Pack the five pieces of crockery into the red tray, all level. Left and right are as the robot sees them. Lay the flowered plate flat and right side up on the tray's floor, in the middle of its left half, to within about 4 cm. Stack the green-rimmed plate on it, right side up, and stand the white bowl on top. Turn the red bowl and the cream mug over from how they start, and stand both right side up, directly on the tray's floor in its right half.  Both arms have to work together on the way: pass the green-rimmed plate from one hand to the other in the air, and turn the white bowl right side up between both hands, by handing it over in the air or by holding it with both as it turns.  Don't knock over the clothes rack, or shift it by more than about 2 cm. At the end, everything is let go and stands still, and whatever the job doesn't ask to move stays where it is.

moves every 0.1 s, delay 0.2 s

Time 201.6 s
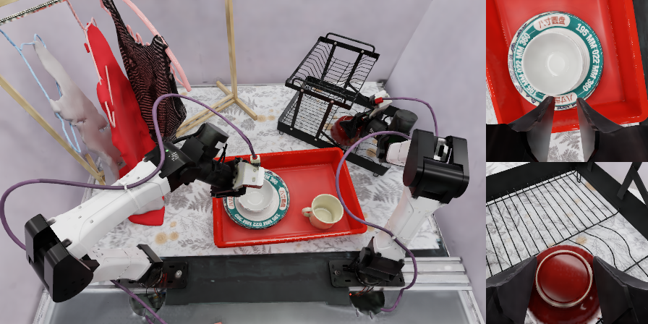C559 R590689407453518586588503547064 L496664331571570504492513401026

R508448475500498509490 L524473508489496477500
R503448472499498513490 L521475508488495478500
R502451470497498516490 L520476510488495478500
R500460472497498515490 L518477509490495480500
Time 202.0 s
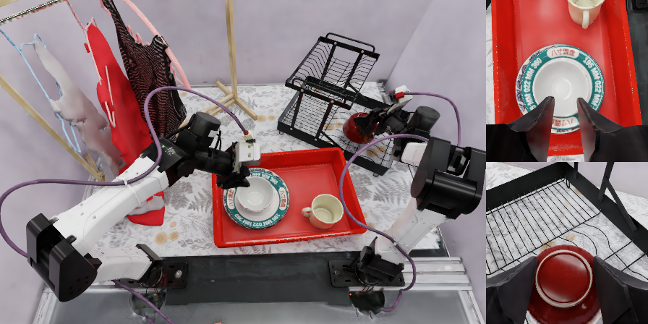C559 R597678402455516588589507545064 L501658336584554504503503400027

R492465468496499518490 L519475511489495479500
R484468463495500521490 L520473512488494477500
R483478468495499519490 L517475510491496480500
R478481466495499520490 L517475511491495480505
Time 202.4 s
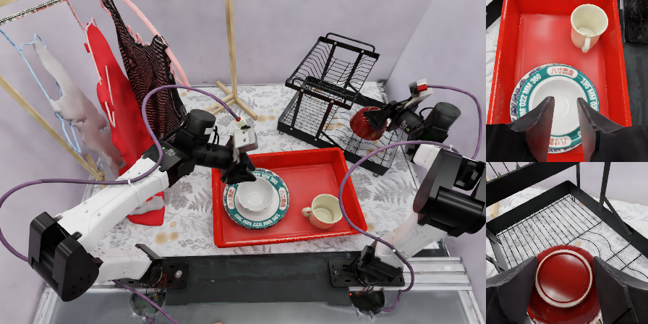C559 R598665395455510589588521542064 L505655339592539507512489401027

R476483466496501522490 L517472512491495479505
R478489468496501520490 L515474511493496481500
R475484466497502521490 L514473513492495480500
R475478468499504521490 L515471513492494479500
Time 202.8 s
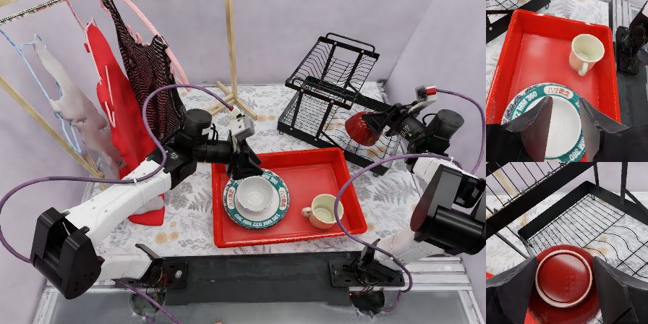C559 R592662385454508589583541539064 L508652343596525511517476404031

R478481472499504518490 L513472511493495481500
R474481471499504520490 L513472512493494480500
R474481471499504522490 L513470515492492479500
R478487475498504520490 L511473514494493482500
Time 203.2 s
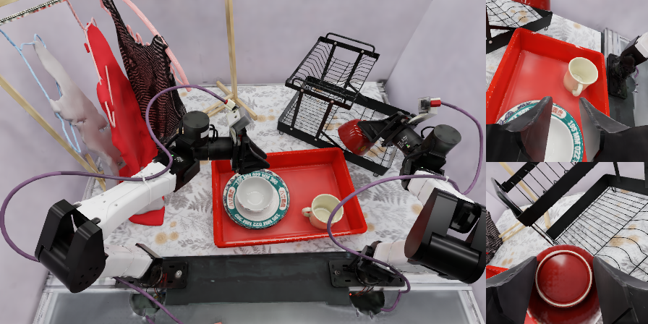C559 R586657377455503589576553537064 L512650345598514514518466408031

R475485477497505522490 L512471515492491480500
R474480481497506525490 L513469516491490478500
R470480488496507528490 L514467517490489475505
R470479494495507531490 L515467519488488474505
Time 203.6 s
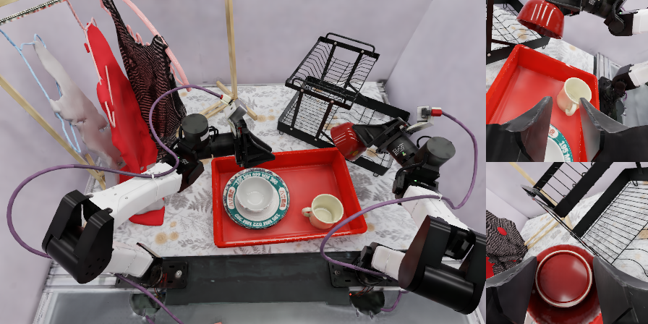C559 R577652369458496591565568533064 L514646350598500522519452414031

R473479506494508532490 L516465518488488473505
R477482513492509533490 L514462518488487472500
R489488512494509525490 L509466512493490477500
R492486512495510524490 L507467512494490478500
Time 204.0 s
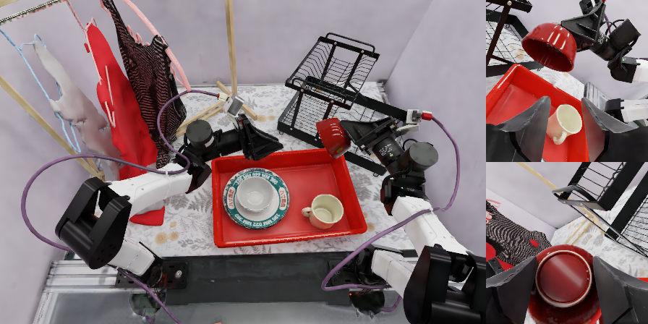C559 R564646368460490591546584529064 L520643356593486534518437425037

R495484513496510522490 L505468511495491480500
R491482513497509522490 L506470511494492480500
R494483510499507517490 L504474508496494484500
R498480510501507515490 L503473507498494485500
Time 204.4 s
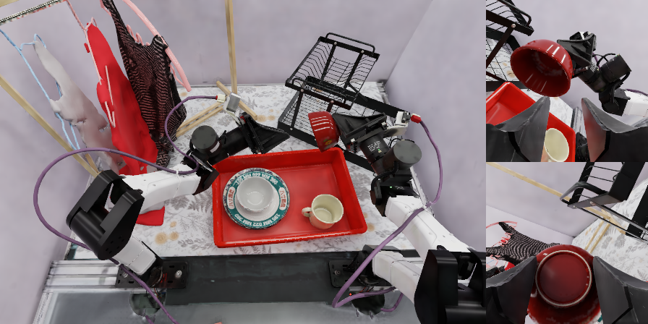C559 R558645371466491594531593520064 L522640359587477543514428432037

R499476510503507513490 L503470506500495486500
R497474509503506513490 L504470505500495486500
R496473507504504512490 L505472504500496487500
R497474506504504511490 L504470504501496488500
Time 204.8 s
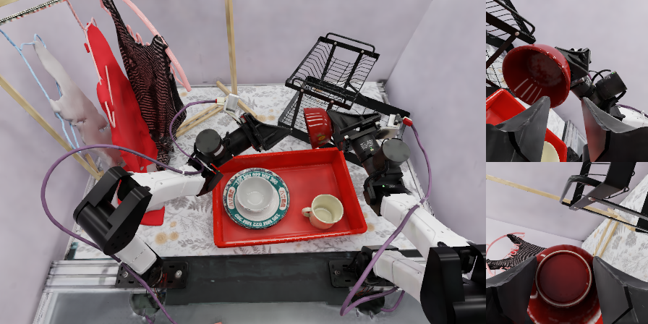C559 R556645373471492595523596515064 L523639361583474549512423437037

R498476506504504511490 L504469503502496488500
R496477506504504511490 L503468504502496488500
R497477505504504510490 L503470502502497489500
R499477504505503508490 L503473501503498490500
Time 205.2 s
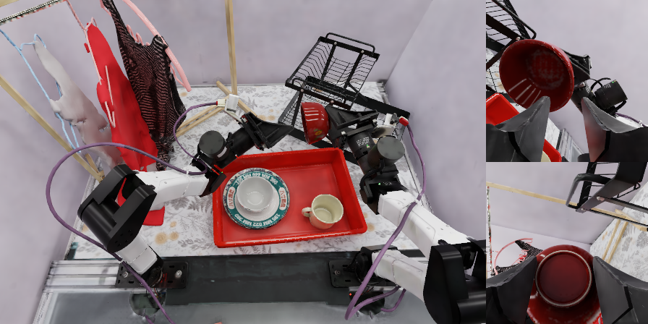C559 R554643374473491596517598514064 L524638362580472553511420441037

R502477503506503506490 L502474500504499492500
R503478502506502505490 L502475499505499492500
R502480502506502504490 L502475498505500493500
R502479501506502504490 L502475497505500493500
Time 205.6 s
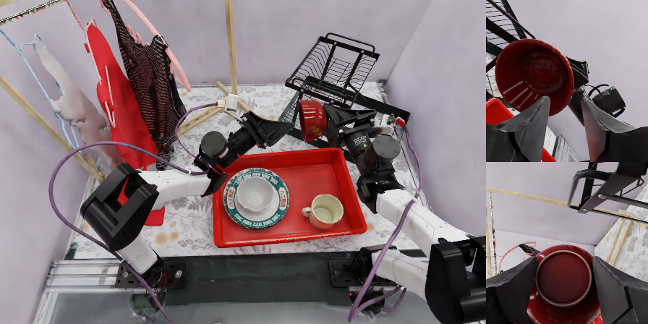C559 R553642375475491596513598512064 L524638363578470555509418443037

R502481501506501503490 L501478497505500494500
R501484500505501503490 L500485498503500496500
R500490499504500502490 L499494499
R500495499
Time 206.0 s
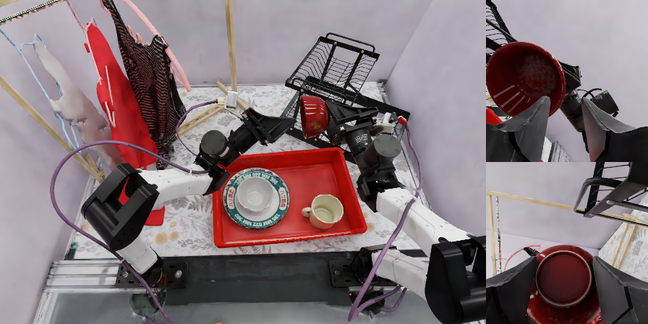C559 R554639375477488597511598515064 L525632363576464554505420440037

hold
R499502500
R499503500
R499503500
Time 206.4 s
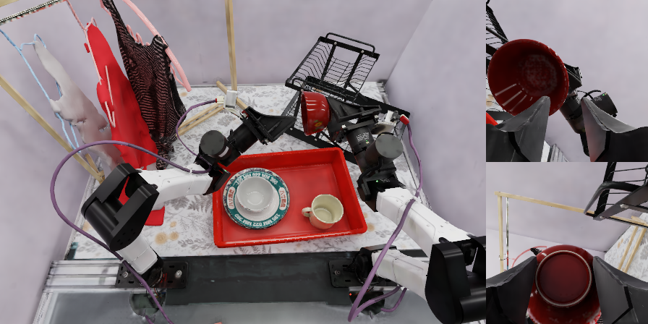C559 R554637375478484596509598518064 L525631363576463554504421439037

R499503500
R500503500
R500503500
R500503500
R500503500
R500503500
R500503500
R500503500
R500503500
R500503500
R500503500
R500503500
R500502500
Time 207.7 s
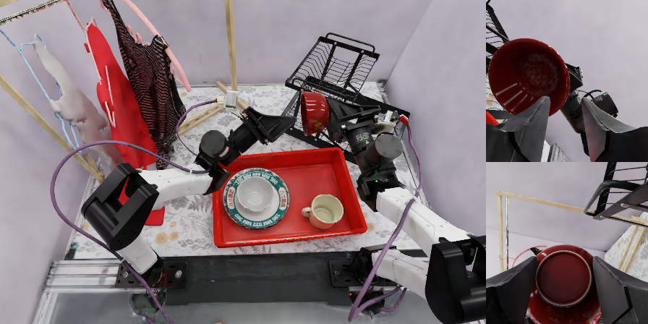C559 R554637375477484596509598518064 L525632363576463554505420440037

R500503500 L509497503
R500502500 L517496506
R500502500 L521494507501500501500
R500502500 L523499508
R500502500 L520507508499499503500
R500502500 L517509508499498503500
R500502500 L516509508499498502500
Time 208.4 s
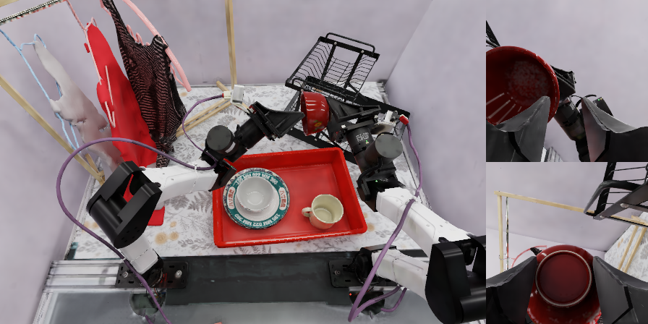C559 R554637375477484596509598518064 L531628363576462552502421439037

R500502500 L514507507
L512506507
L511506506500498502500
L512505506501498502500
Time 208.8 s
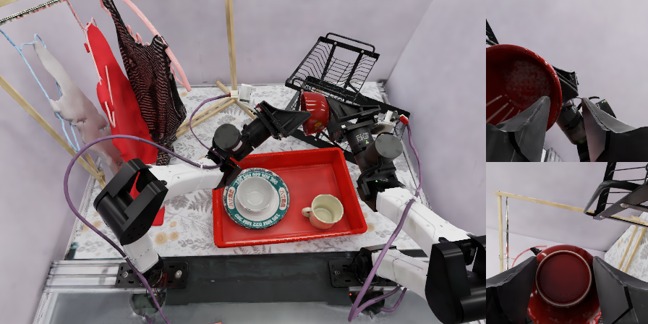C559 R554637375477484596509598518064 L534629364577463552503420440037

L511505506501498502500
L509506506
L506508505500498502500
L505507505500498502463
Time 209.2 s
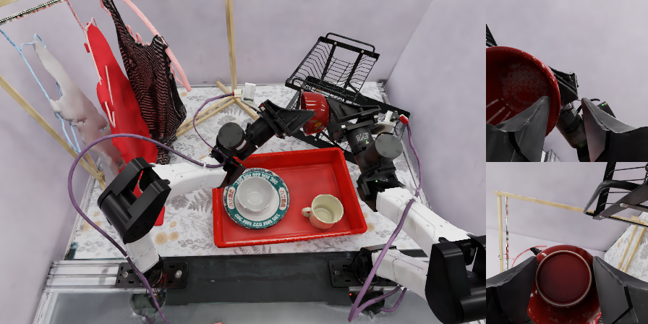C559 R554637375477485596509598518064 L536628364577463552503420440037

L505507505501498502463
L504506504501498502474
L503502501501500500494
L502501500501500501494
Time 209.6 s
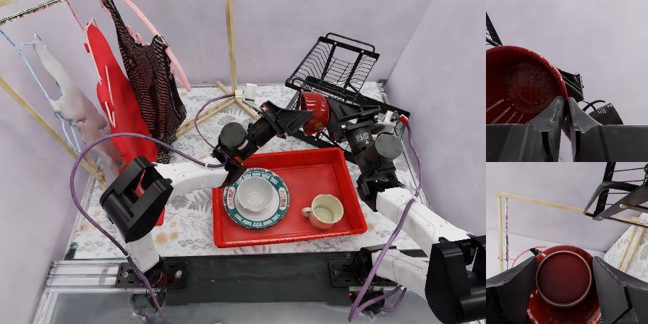C559 R554637376478485596509598518064 L536630366576464554505420440007

L502501499501500501494
R498501499 L501501499
R498501499
R498501499
